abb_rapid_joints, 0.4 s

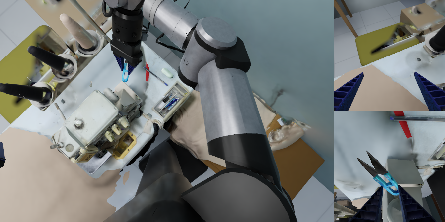R joints -62 -44 40 -49 -94 91 -8, 412 -193 133, -20 42 -89, -94 -33 5, 32. L joints -3 29 24 -126 46 74 103, 437 331 230, 78 -19 -60, -26 -97 -3, 103. Camera 169 -201 727, 2 -4 -100, -60 -80 2
T_ROB_R: MoveAbsJ [-62.3,-43.9,40.3,-48.7,-94.0,91.2,-8.4], vmax, fine, tool0;
T_ROB_R: g_MoveTo 32.3;
T_ROB_L: MoveAbsJ [-2.9,29.5,24.0,-125.5,46.3,74.4,102.6], vmax, fine, tool0;
T_ROB_L: g_MoveTo 103.4;

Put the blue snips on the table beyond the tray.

T_ROB_R: MoveAbsJ [-63.1,-44.0,41.1,-47.2,-94.1,95.3,-26.3], vmax, fine, tool0;
T_ROB_R: g_MoveTo 0.0;
